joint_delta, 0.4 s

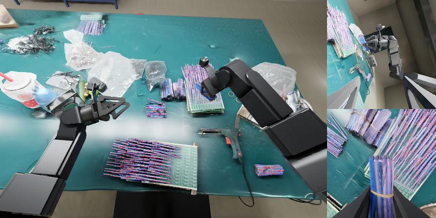R joints -30 25 36 -83 -38 8 76, 596 -160 158, 26 20 -94, 59 -81 -1, 31. L joints 1 -21 -7 80 110 -31 -67, 482 153 225, 32 -94 11, -35 -1 94, 67. Torso joints 32. Base. Camera 219 24 651, 50 -1 -87, 2 -100 3

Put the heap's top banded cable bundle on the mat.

R569674493438417724410478 L500500500500500500500501 B500500500
